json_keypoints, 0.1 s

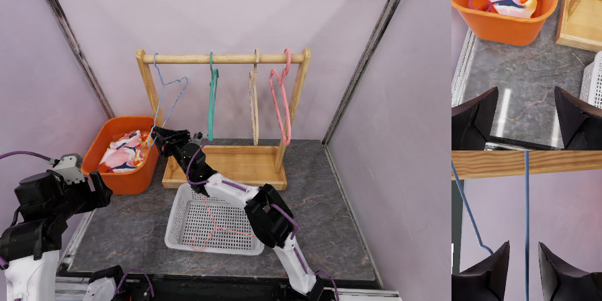R 422 205 360, 76 59 27, 6 34 -94, 35. L 210 349 298, 85 13 -51, 19 -98 7, 68. Camera -116 -66 849, 68 4 -73, 4 -100 -2
{"right": {"points": [330.4, 133.4, 328.5, 420.0, 195.2, 386.0, 423.3, 213.9, 334.7]}, "left": {"points": [108.1, 333.1, 359.2, 218.4, 305.6, 300.9, 201.3, 391.6, 294.3]}}

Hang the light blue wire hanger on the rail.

{"right": {"points": [326.8, 124.8, 337.6, 415.4, 185.7, 397.6, 419.4, 205.4, 346.6]}, "left": {"points": [108.2, 333.5, 359.2, 218.4, 305.7, 300.8, 201.4, 392.0, 294.1]}}
